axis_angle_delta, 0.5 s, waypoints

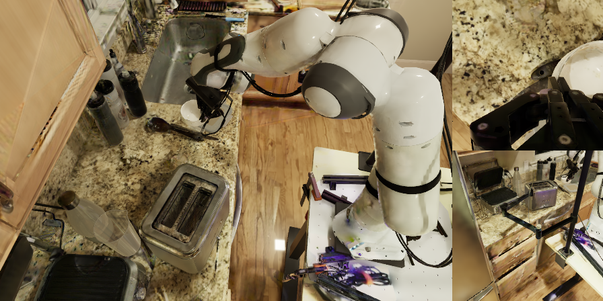R 575 -269 131, 33 20 -92, 82 -55 18, 5. Camera 328 399 934, 13 -56 -82, -97 -23 0

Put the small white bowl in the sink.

position: 6.5 -21.6 -1.5; rotation: -0.12 -0.07 -0.99 39.0; gripper: 0.0
